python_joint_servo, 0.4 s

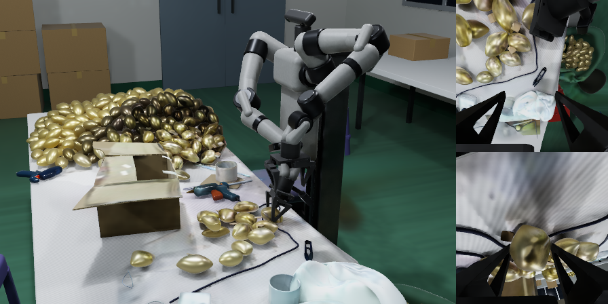R joints -28 -34 -113 -63 -62 37 -76, 233 316 26, 41 7 -91, 20 96 17, 71. L joints -62 108 -77 -113 -4 -5 -56, 247 458 195, 0 2 -100, -100 -1 0, 89. Camera 910 1764 828, -32 -88 -34, -94 34 0
right.servo_j([-0.495, -0.599, -1.965, -1.092, -1.078, 0.650, -1.325])
right.gripper.move(0.071)
left.servo_j([-1.078, 1.890, -1.348, -1.973, -0.073, -0.086, -0.984])
left.gripper.move(0.089)

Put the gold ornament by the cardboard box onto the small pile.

right.servo_j([-0.586, -0.571, -1.940, -1.229, -1.078, 0.703, -1.399])
